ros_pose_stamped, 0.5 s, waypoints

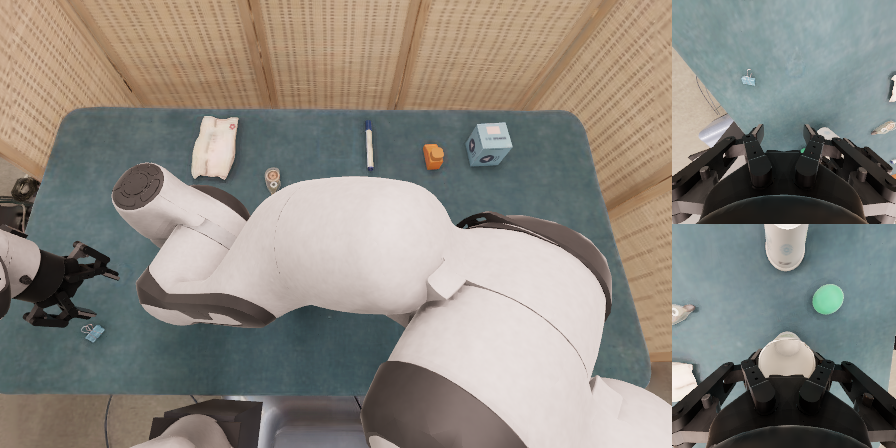R 366 250 81, -1 -1 -100, -99 11 1, 68. L 271 413 162, -2 -22 -98, 93 -37 6, 62. Camera 171 -1 835, 36 0 -93, 6 -100 2
right_pose: {position: {x: 0.3657, y: 0.2505, z: 0.0811}, orientation: {x: 0.669, y: -0.743, z: -0.003, w: 0.007}}
right_gripper: {position: 0.0675}
left_pose: {position: {x: 0.2706, y: 0.4133, z: 0.1617}, orientation: {x: 0.824, y: 0.555, z: -0.072, w: 0.085}}
left_gripper: {position: 0.0620}

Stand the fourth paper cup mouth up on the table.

right_pose: {position: {x: 0.3663, y: 0.2527, z: 0.0566}, orientation: {x: 0.668, y: -0.744, z: -0.001, w: 0.002}}
right_gripper: {position: 0.0676}
left_pose: {position: {x: 0.2170, y: 0.5023, z: 0.1214}, orientation: {x: 0.848, y: 0.529, z: -0.002, w: 0.002}}
left_gripper: {position: 0.0619}
